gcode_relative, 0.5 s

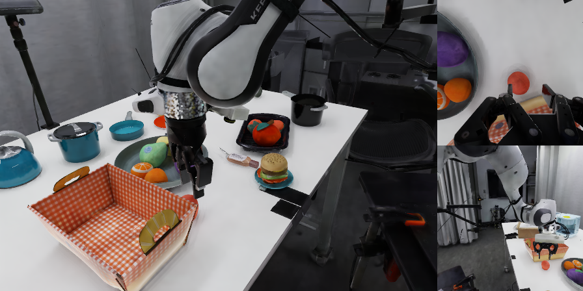R 590 -84 84, 0 0 -100, -64 77 0, 54. Camera 464 398 458, 12 -86 -49, -99 -13 -3

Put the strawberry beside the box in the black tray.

G91 G1 X0.3 Y-0.7 Z0.0 A0.0 B0.0 C0.0 S54.0
